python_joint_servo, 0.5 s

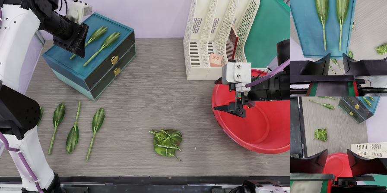R joints 2 69 74 -67 -49 -79, 255 -191 265, 27 77 -58, 94 -10 32, 72. L joints -4 120 131 -74 12 24, 460 257 229, 42 -24 -88, -50 -86 -1, 41. Camera -7 4 707, 50 2 -86, 1 -100 -2
right.servo_j([0.028, 1.210, 1.284, -1.167, -0.862, -1.377])
right.gripper.move(0.072)
left.servo_j([-0.067, 2.098, 2.288, -1.299, 0.201, 0.418])
left.gripper.move(0.041)

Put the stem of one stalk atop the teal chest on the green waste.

right.servo_j([0.015, 1.210, 1.318, -1.216, -0.910, -1.412])
left.servo_j([-0.077, 2.109, 2.310, -1.318, 0.222, 0.434])
left.gripper.move(0.040)
